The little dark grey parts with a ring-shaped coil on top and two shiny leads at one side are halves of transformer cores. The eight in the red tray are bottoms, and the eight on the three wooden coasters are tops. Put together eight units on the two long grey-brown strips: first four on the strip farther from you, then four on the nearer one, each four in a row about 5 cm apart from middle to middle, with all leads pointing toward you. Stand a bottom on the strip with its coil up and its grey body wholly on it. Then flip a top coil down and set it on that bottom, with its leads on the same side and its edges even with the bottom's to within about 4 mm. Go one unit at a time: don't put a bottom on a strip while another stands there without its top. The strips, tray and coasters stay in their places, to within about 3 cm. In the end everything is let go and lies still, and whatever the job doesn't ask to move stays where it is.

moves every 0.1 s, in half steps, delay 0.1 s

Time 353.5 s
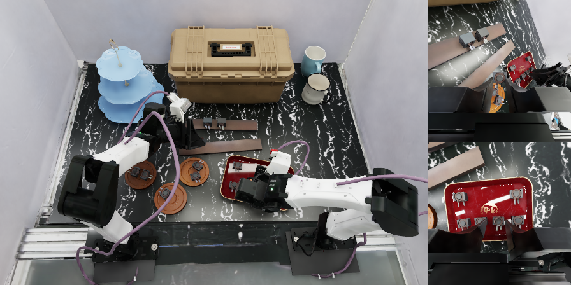C561 R537727337517568571596506472047 L487718371579545542562442447031

R510498498 L502488506507500497490
R508500499 L502490506506500498490
R504500500 L501494502
R502500499 L500496500
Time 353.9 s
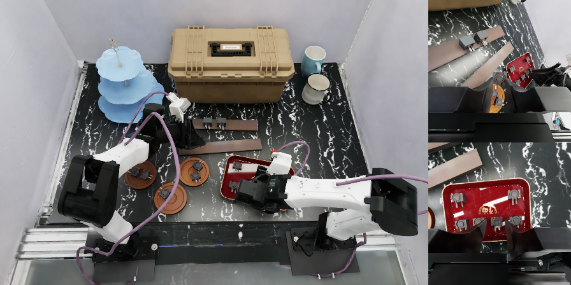C561 R538727337518568571596504471047 L488717372580543543561442446031

hold
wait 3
R497508499
R497518497497500499500
R496524495
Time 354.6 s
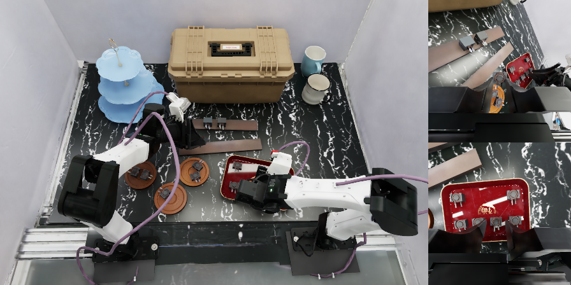C561 R539727337519568571596503471047 L488717372580543543561442445031

R495526493
R493524494497500503500
R490522496
R488522496498502505500
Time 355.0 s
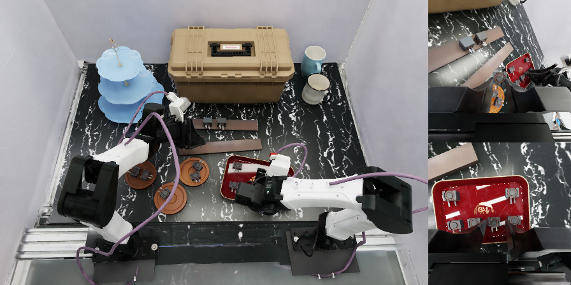C561 R539731336521568571596500471047 L488716372580543543560442445031

R490518496
R490516496498502505500
R490514496498502505500
R490514496498502505500
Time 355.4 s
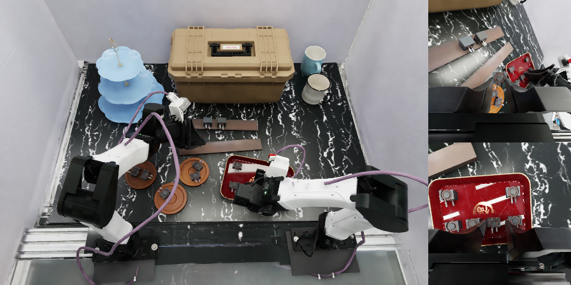C561 R539732336522568570596500470047 L488717371580543543561442446031

R491512495498502505500
R491508495498502505500
R491506495496500506500
R492506497498500505500
